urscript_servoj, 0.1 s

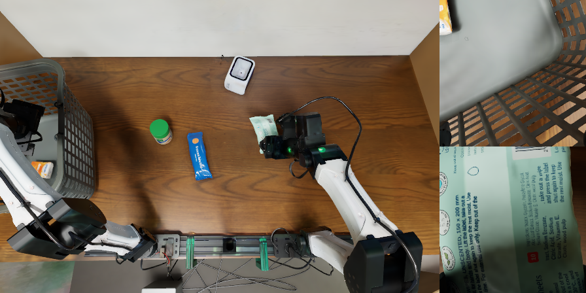R joints 8 76 47 -30 -19 9, 307 -147 126, 44 39 -81, 18 -92 -34, 71. L joints 42 98 109 -75 3 -37, 292 507 284, 36 26 -90, 93 -23 30, 77. Camera 19 18 871, 35 0 -94, -1 -100 0
servoj([0.1409, 1.3240, 0.8210, -0.5236, -0.3307, 0.1625]) # right
rq_move(68) # right
servoj([0.7308, 1.7043, 1.8962, -1.3061, 0.0529, -0.6511]) # left
rq_move(54) # left

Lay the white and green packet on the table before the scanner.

servoj([0.1331, 1.3798, 0.8255, -0.5215, -0.2346, 0.1047]) # right
rq_move(80) # right
servoj([0.7690, 1.7327, 1.8413, -1.2198, -0.0384, -0.6206]) # left
rq_move(56) # left
